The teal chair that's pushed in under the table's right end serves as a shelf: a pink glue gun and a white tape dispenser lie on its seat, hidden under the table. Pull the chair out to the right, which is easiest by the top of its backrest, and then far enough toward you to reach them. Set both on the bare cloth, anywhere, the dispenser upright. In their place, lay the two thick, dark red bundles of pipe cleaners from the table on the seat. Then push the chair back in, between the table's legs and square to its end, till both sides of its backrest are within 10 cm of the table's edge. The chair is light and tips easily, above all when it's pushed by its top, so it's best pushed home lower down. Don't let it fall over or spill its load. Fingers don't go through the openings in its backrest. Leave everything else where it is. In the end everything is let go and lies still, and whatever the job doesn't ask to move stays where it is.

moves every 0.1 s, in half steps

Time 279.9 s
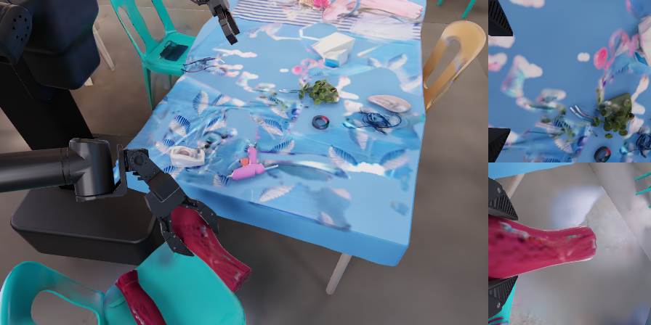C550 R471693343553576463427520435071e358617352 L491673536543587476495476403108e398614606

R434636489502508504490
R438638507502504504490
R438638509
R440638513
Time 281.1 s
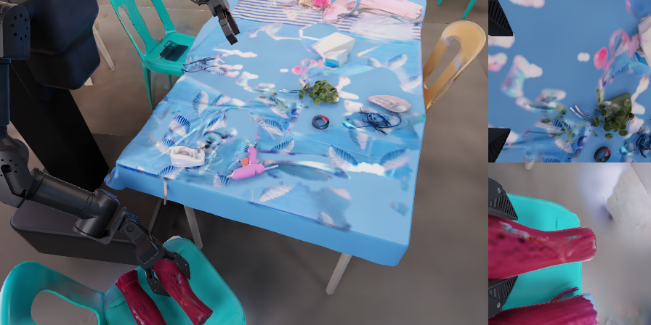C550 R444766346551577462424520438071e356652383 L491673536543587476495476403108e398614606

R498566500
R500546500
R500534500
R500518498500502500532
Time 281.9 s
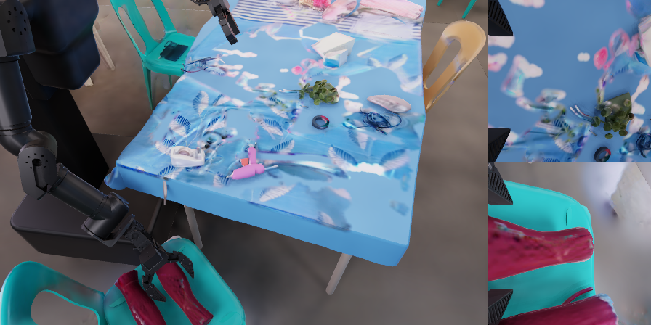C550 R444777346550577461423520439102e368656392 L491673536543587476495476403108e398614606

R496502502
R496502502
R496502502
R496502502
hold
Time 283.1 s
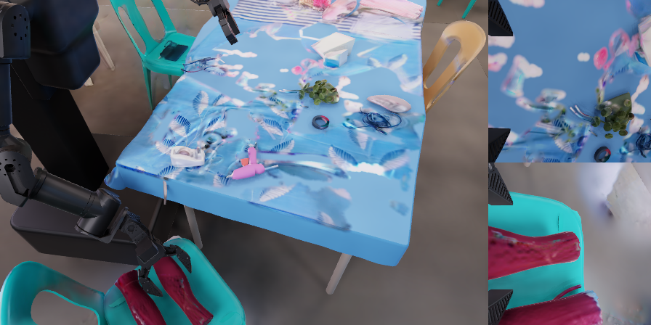C550 R443765347550577460422519440102e355651383 L491673536543587476495476403108e398614606

R442412523502498492500
R403444536502498488500
R367480547504500492495
R369484545502500492495e396468522
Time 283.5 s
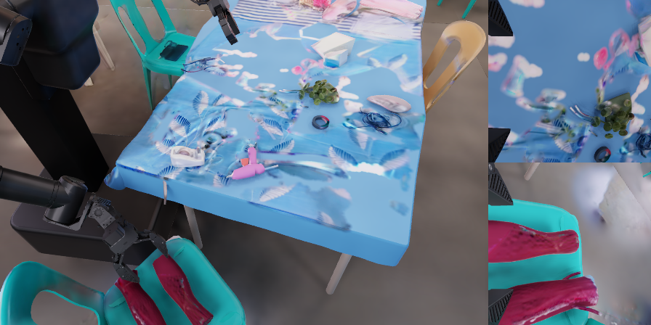C550 R428754353556574462424526440101e337643377 L491673536543587476495476403108e398614606

R369486543502502492494e399470534
R367488543504504490500
R369488541502502490500
R367488543502502490500
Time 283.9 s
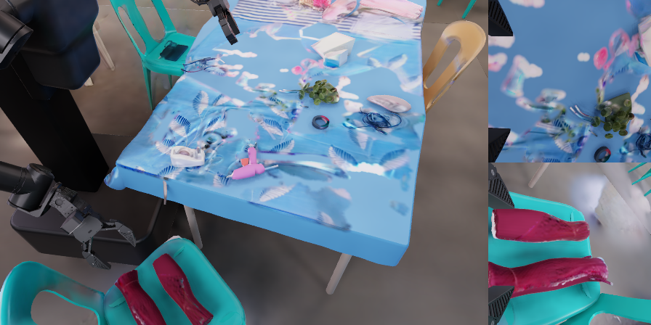C550 R401749363563568462427535442095e317636385 L491673536543587476495476403108e398614606

R367496533504502488495
R364508521504504486495
R382536476504504484500e475514569
R407558438504504480500e511546564
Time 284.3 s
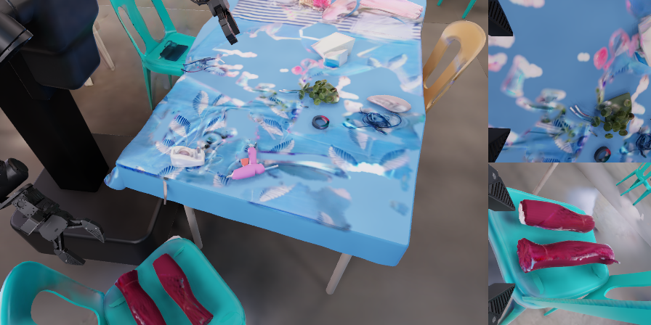C550 R377753365571561466432548444091e309635396 L491673536543587476495476403108e398614606

R442554415500508482500
R468550425500506484500
R485534448500504488500
R489524460498504494500
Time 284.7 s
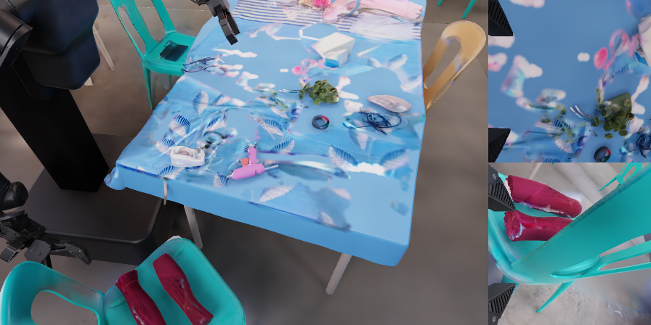C550 R369761353576554464436555446091e318646402 L491673536543587476495476403108e398614606

R498512482
R502506490
R504500498
R504500498
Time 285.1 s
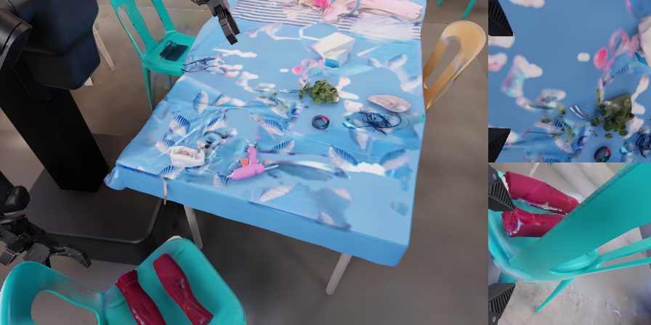C550 R369763351577553464436555446091e321648402 L491673536543587476495476403108e398614606

R504500498
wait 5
R516504478
R533508457
R549508437
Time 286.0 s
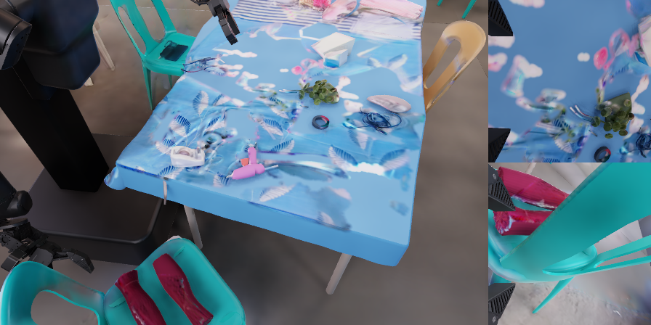C550 R373764346576553464436556447091e325650400 L491673536543587476495476403108e398614606

R551510433
R543506449
R531502463
R514502482500500500460
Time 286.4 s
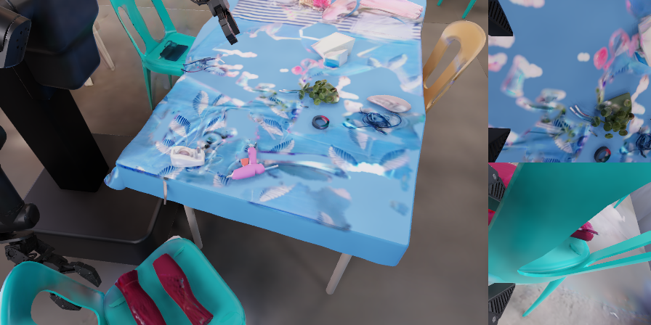C550 R380766337577553463436556447087e333653397 L491673536543587476495476403108e398614606

R506500492500500500460
R500500498500500500460
R500500498500500500475
R502496502500498498485e504502500
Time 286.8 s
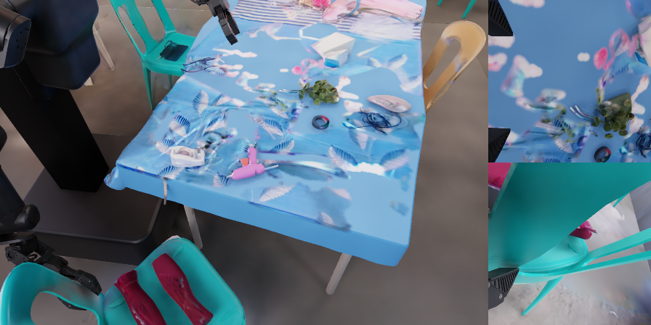C550 R380766336576553463436555447056e334653396 L491673536543587476495476403108e398614606

R502496504500498498485
R504496504500498500486
R504496504
R504496504e506504500
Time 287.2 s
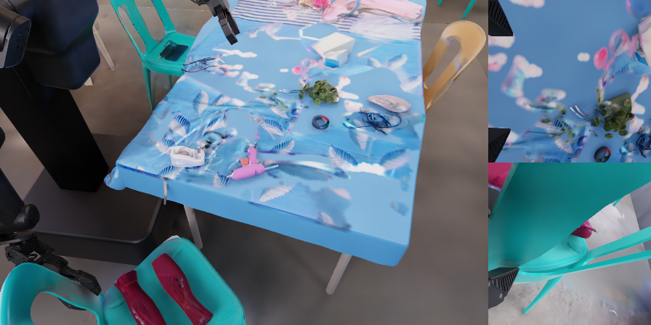C550 R380766336576554463435555447055e333652396 L491673536543587476495476403108e398614606

R504496504e510504502
R504496504e510504502
R504496504e510504500
R506496502e512506500
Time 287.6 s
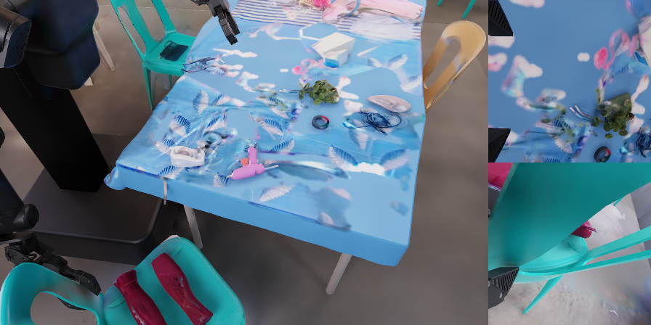C550 R380766336576554463435555447055e333652396 L491673536543587476495476403108e398614606

R506496502e512506500
R506498500e512506500
R506498500e514506500
R506498498e514506500
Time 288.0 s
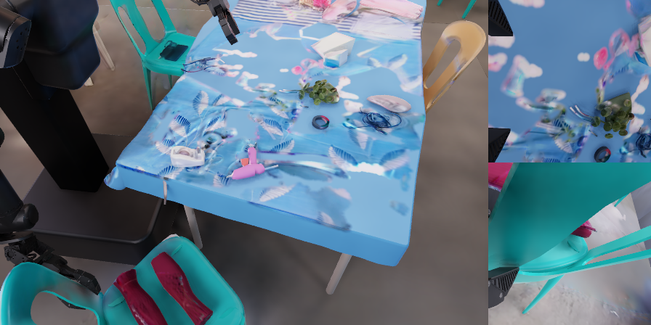C550 R379766337576554463436555447054e332652396 L491673536543587476495476403108e398614606

R506498498e512506500
R504498498e512506502
Re512506502
Re512506500
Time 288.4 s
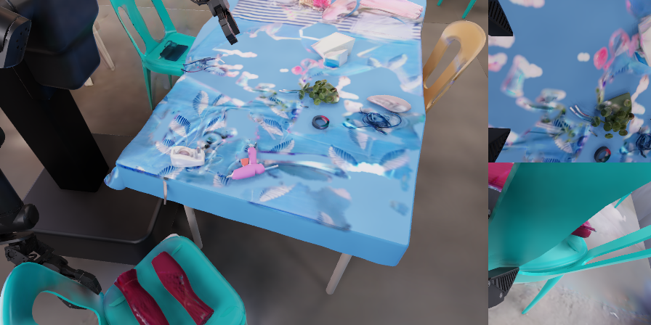C550 R380765337576553464436555447054e333652396 L491673536543587476495476403108e398614606

Re512506500
Re512504500
Re512504500
R500496500
R500492500
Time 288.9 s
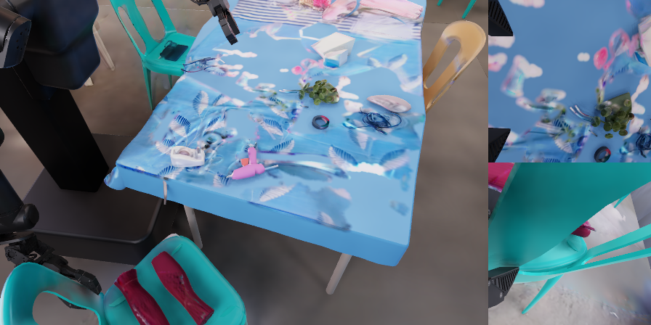C550 R380765337576553464436555447054e332652396 L491673536543587476495476403108e398614606

R502490502500500500504
R504490504
R510494506500500500490
R514500506
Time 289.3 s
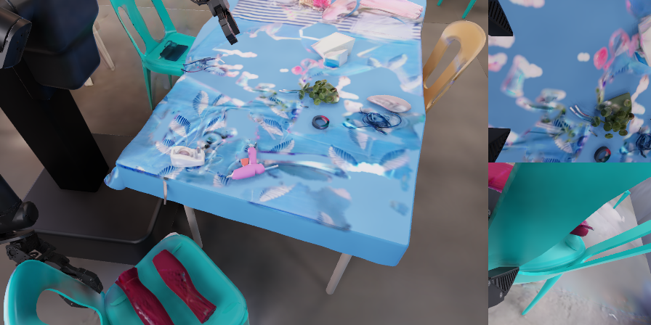C550 R382763337576553463436555447053e329650395 L491673536543587476495476403108e398614606

R522502508
R532502511
R542500515502498500493
R542500517500500500493
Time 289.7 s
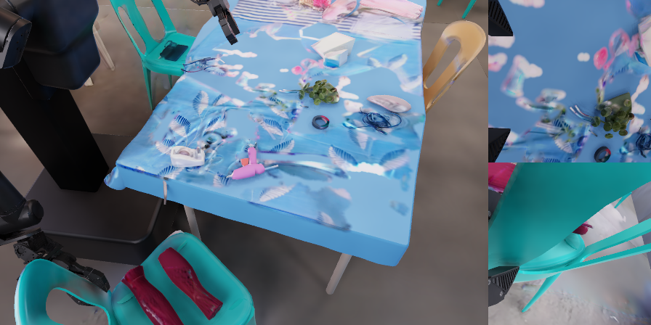C550 R388764339576554463436555446051e329650395 L491673536543587476495476403108e398614606

R542500515500500498492
R542502515
R548500515
R500500500
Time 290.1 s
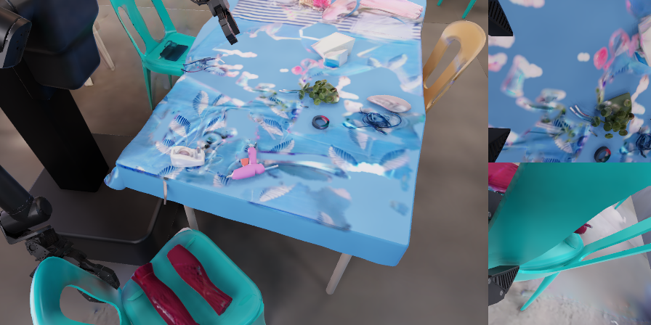C550 R394764341577553464436555446050e330651395 L491673536543587476495476403108e398614606

R500500500
R496502496
R502500498500502502492
R502500498500502502493
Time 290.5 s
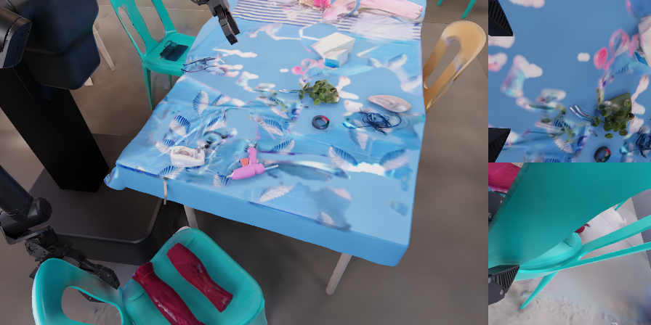C550 R394764341576553464436555446048e330651395 L491673536543587476495476403108e398614606

R500500500500502502493
hold
R498500500500500500504
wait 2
R500498498
R500494498
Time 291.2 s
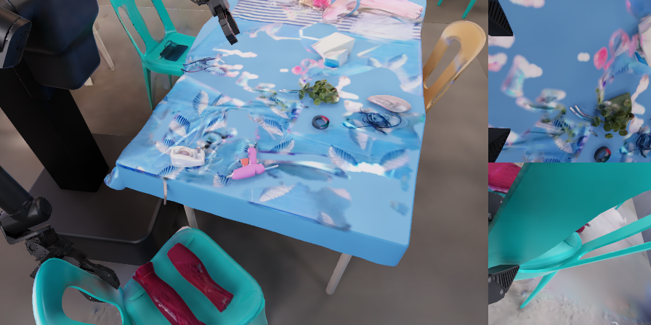C550 R394764341576554464436555447048e330650395 L491673536543587476495476403108e398614606

R504492500
R508492502
R516494504
R522496504498498500500
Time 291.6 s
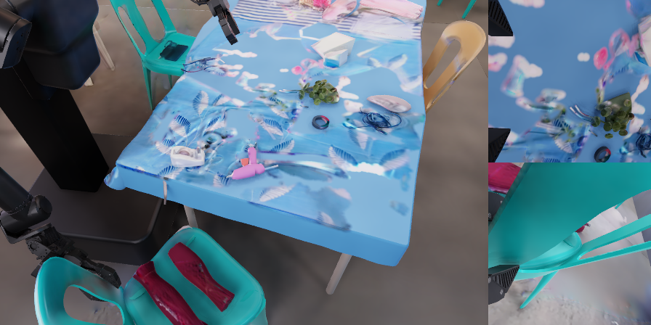C550 R395763341576554463435554447048e329650394 L491673536543587476495476403108e398614606

R530498509500496500500
R536498511
R542496513500496498500
R546496515500494496500
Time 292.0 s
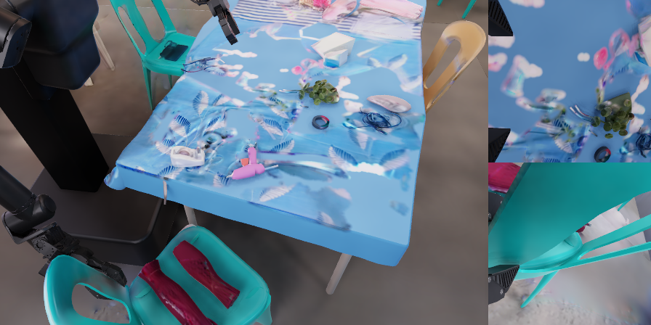C550 R400763343576554465436554445048e330650394 L491673536543587476495476403108e398614606

R550498515500494498500
R550498515
R550498517500494498490
R550498517500494498504
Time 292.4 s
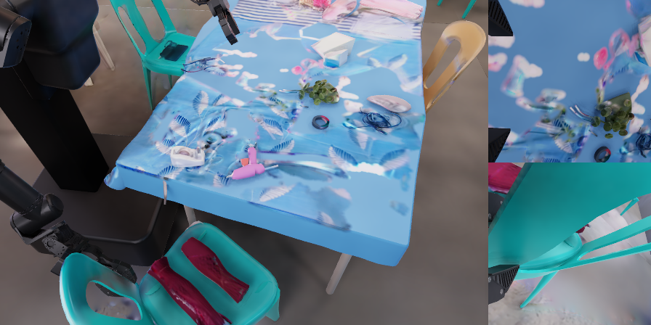C550 R407763345577554466438554444047e332651393 L491673536543587476495476403108e398614606

R552498517500494498500
R550498517500494498500
R550498519502492498500
R550498519502492500500
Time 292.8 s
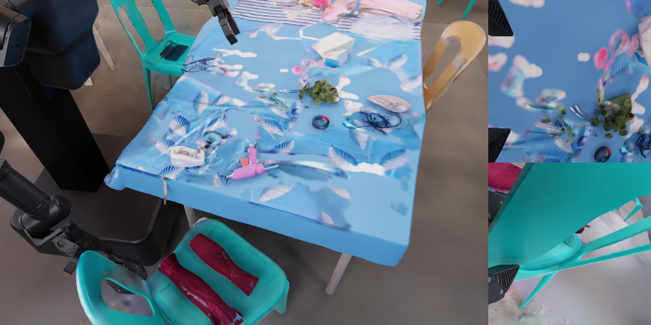C550 R415763347579554469440554441047e335652393 L491673536543587476495476403108e398614606

R550498519500492500500
R550498523500492498500
R547500525502492498500
R546502523502492500500
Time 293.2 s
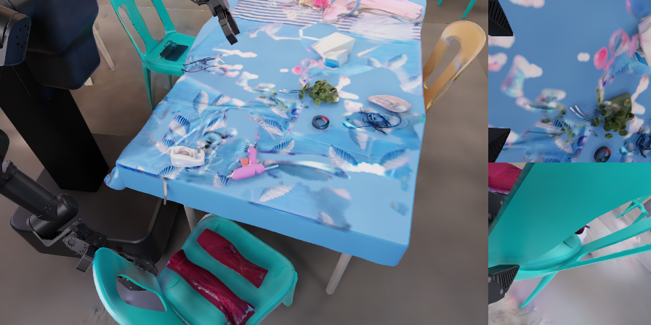C550 R424762350580554474443554438047e339653392 L491673536543587476495476403108e398614606

R546500521500492500500
R546500523500492500500
R545502525502492500500
R545502525502492500500
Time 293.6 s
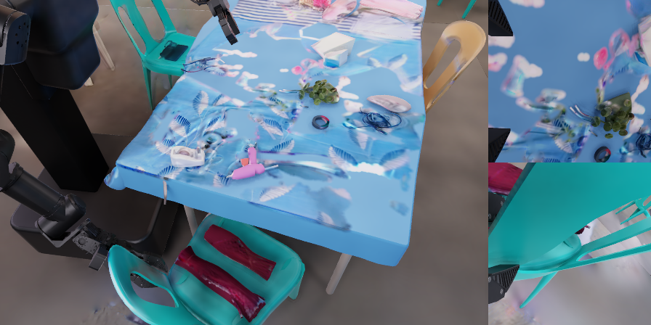C550 R432762353581554477446554436047e343654391 L491673536543587476495476403108e398614606

R545502527500492498500e520510510
R543502527500492498500e520510510
R543502529502492500500
R543502529502492500500
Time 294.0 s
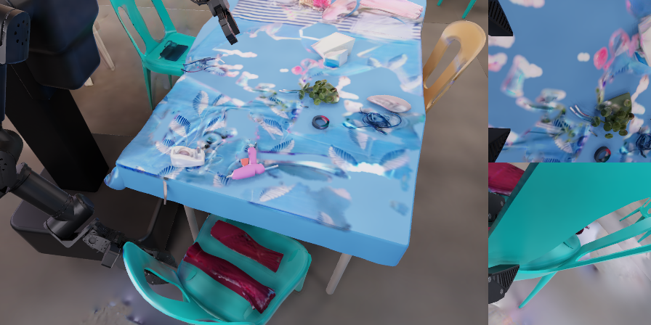C550 R439762356582553481449554433047e347655392 L491673536543587476495476403108e398614606

R543502531502492500500
R543502533502492500500
R543502533502492500500
R543502533502492500500
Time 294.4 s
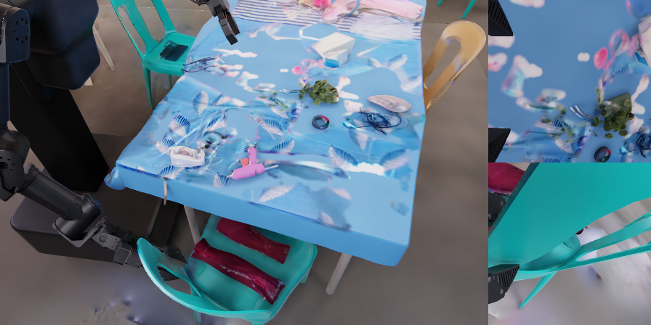C550 R447762360583553484452554431047e351656392 L491673536543587476495476403108e398614606

R543504533502492500500
R541504535502492500500
R541504537502492500500
R539504537502490500500
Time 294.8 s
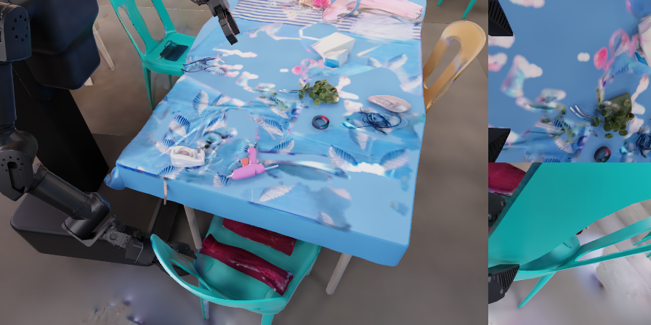C550 R454762363584553488456554428047e356656392 L491673536543587476495476403108e398614606

R541504539502490500500
R541504539502492500500
R541504541504492500500
R539504541504492502500
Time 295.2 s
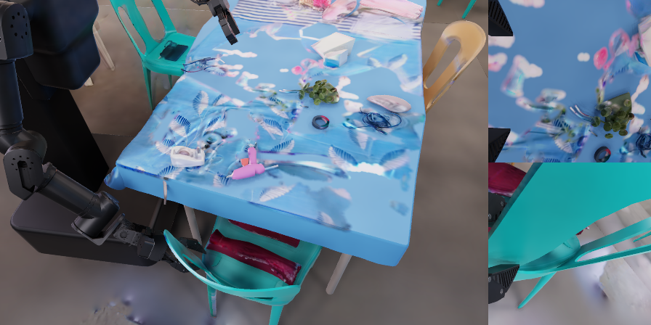C550 R461762367584553492459554426047e361657393 L491673536543587476495476403108e398614606

R537504543502492502500
R537504545502492500500
R527504547502494500500
R519504544
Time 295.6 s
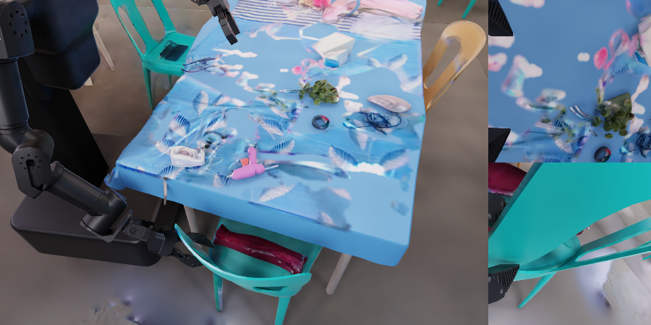C550 R467762372585553495462554425047e364657394 L491673536543587476495476403108e398614606

R511504534
R508504524
R506504520
R506504520
R504504520
R504504520
R504504520
R504504520
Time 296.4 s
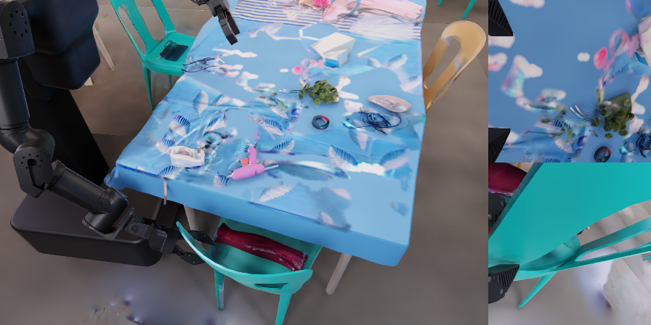C550 R467762374585553495462554425047e365658395 L491673536543587476495476403108e398614606

R504504518
R502504514
R500504512
R500504510
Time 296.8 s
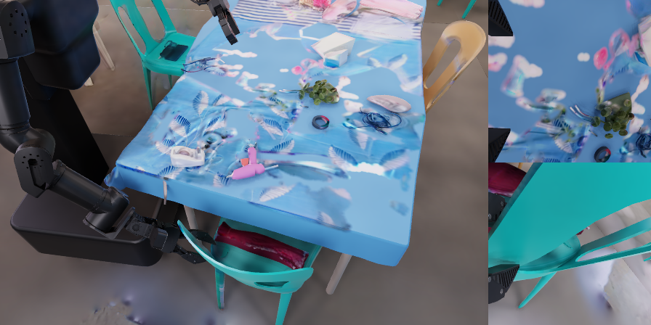C550 R468762375585553495462554425047e365658395 L491673536543587476495476403108e398614606

R500504510
R500504508
R498504506
R498504506
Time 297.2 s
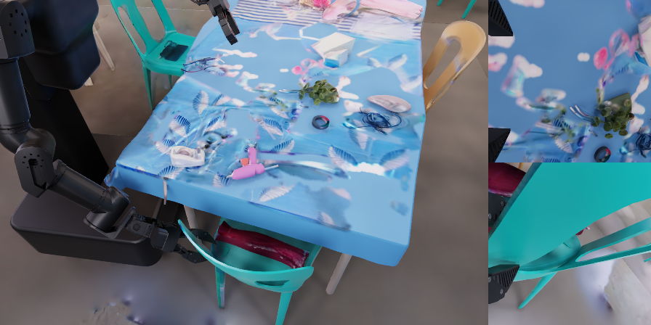C550 R468762375585553496462554425047e365658395 L491673536543587476495476403108e398614606

R498504504
R498504504
R496504504
R496504504
R496504504
R496504504
R496504504
R496504504
R498500502
R500498502
R502494500
R504490498498502500500
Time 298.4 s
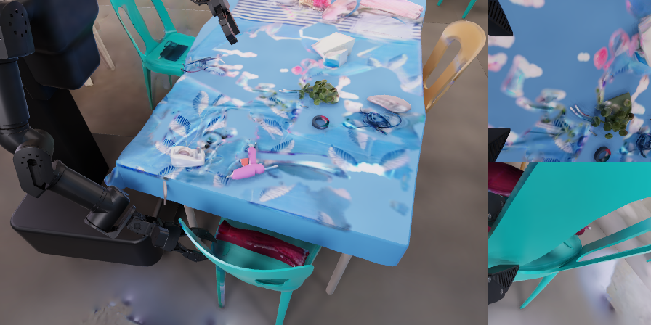C550 R468762377584554496462554425047e365658395 L491673536543587476495476403108e398614606

R510490498
R518492498498500498500
R526492499498496498506
R532490501498494498500
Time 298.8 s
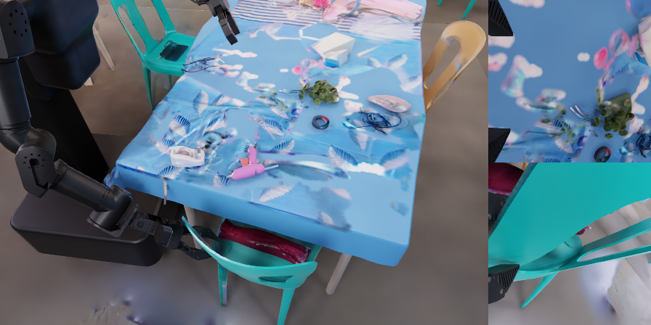C550 R471762378584554498463554424047e366658395 L491673536543587476495476403108e398614606

R532492505498494498500
R534492505498494498500
R534492513498494498508
R532492519
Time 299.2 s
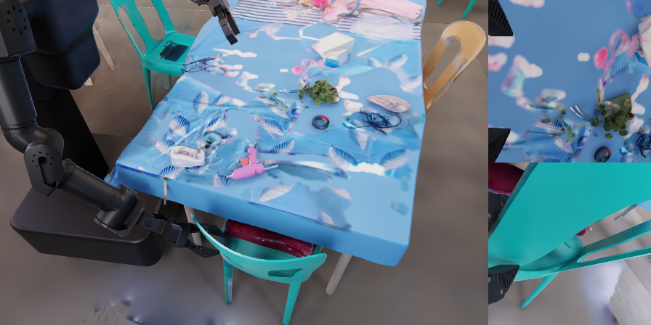C550 R476761381584554501467554422048e371657396 L491673536543587476495476403108e398614606

R530494523500498498500
R530494523500498498500
R528494521498498498508
R528494523498496498500
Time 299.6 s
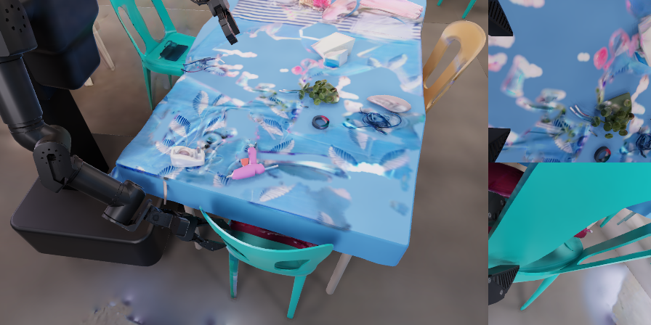C550 R481761387584554504469554422049e375658399 L491673536543587476495476403108e398614606

R524496518
R520496514
R512496504
R506498494
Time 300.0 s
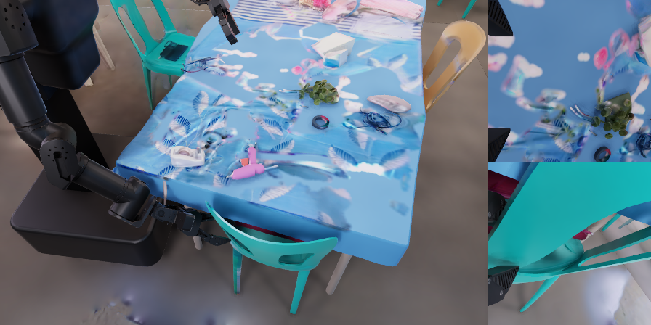C550 R484761391584553505470554421050e377658401 L491673536543587476495476403108e398614606

R502498488
R502498488
R500498488
R500498488
R500498490
R500498490
R500498490
R500498492
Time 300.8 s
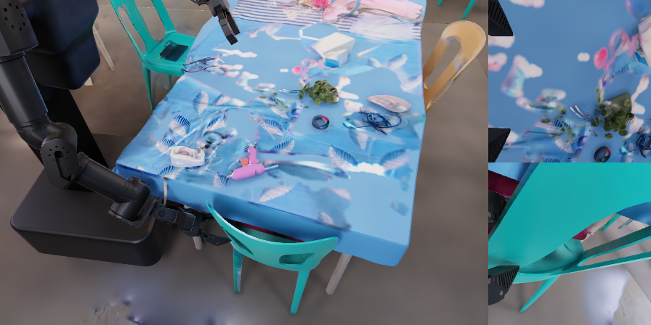C550 R484761391584553505470554421049e378658401 L491673536543587476495476403108e398614606

R500498492
R500498494
R500498494
hold
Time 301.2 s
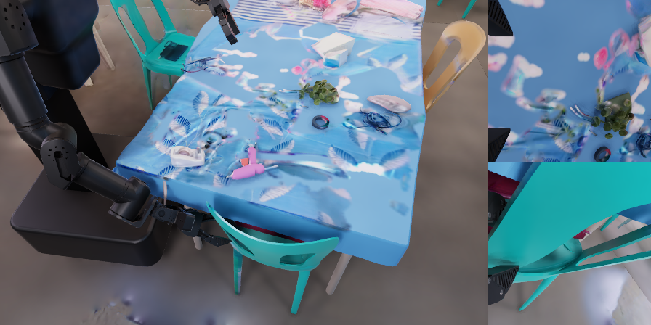C550 R484761390585553504470554421049e378658401 L491673536543587476495476403108e398614606

hold
hold
R498502500500500500528
R498502500500500500528
R494508502502498504521
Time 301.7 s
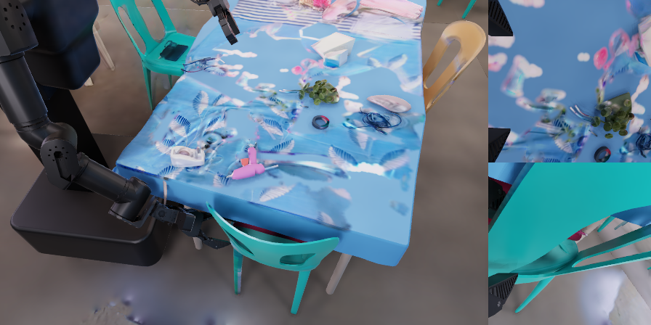C550 R486759390585552504471554421072e378658401 L491673536543587476495476403108e398614606

R490510504502498504508
R492506500
R494508504
R496506504
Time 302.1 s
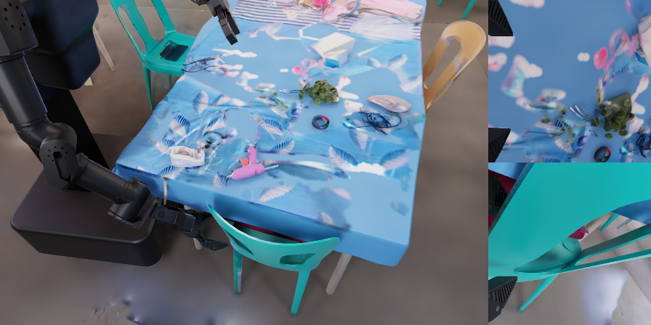C550 R484760390585553505470554421076e377658401 L491673536543587476495476403108e398614606

hold
R480510508
R460520513
R430524509
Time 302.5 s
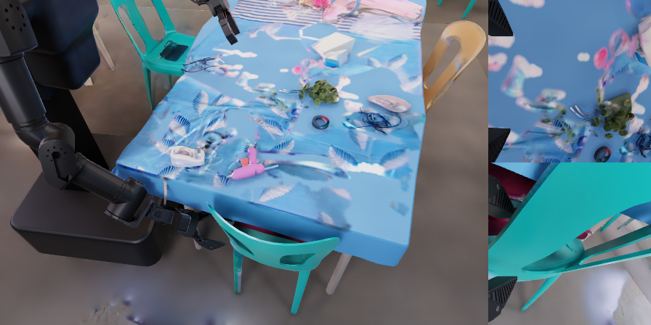C550 R482761391585552505471554421076e376658401 L491673536543587476495476403108e398614606

R416520498
R405502466
R403484446
R413480442
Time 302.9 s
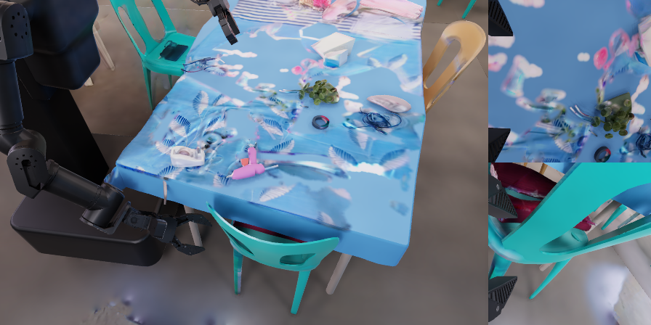C550 R463761385585553505471555421076e359657394 L491673536543587476495476403108e398614606

R427484456
R451488471
R466492477
R484494490
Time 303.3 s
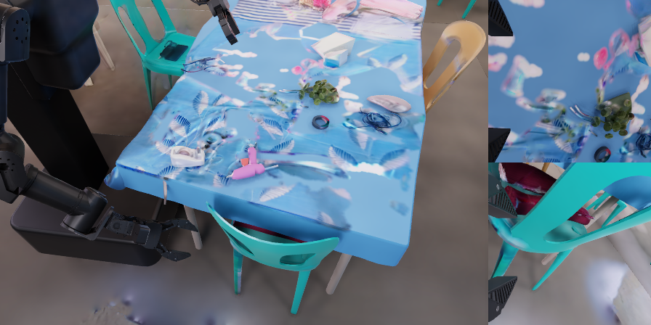C550 R454759380585553505471554421076e350654388 L491673536543587476495476403108e398614606

R494498494
hold
hold
hold
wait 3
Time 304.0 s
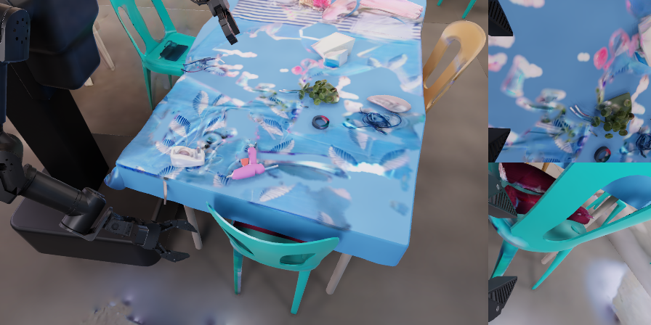C550 R454758379585553505471554421076e350654388 L491673536543587476495476403108e398614606

hold
hold
hold
hold
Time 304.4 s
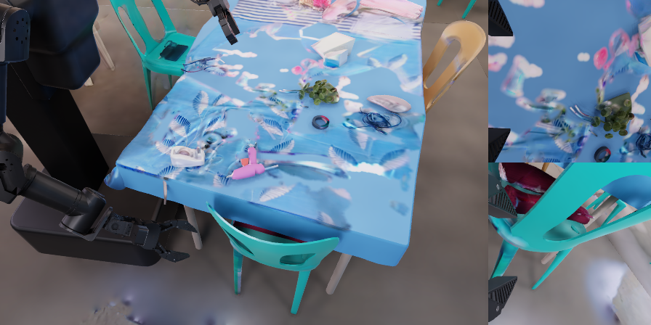C550 R453758379585553505471554421076e350654388 L491673536543587476495476403108e398614606

hold
hold
hold
hold
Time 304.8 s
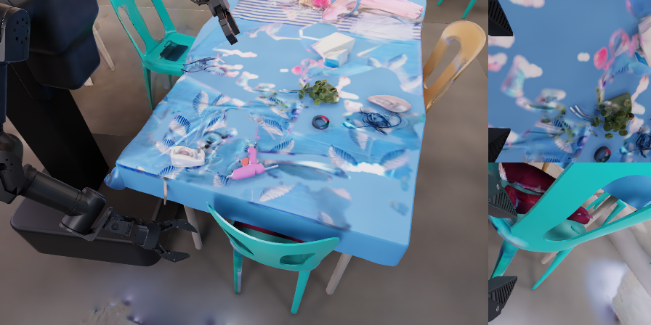C550 R453758379585553505471554421076e350654388 L491673536543587476495476403108e398614606

done
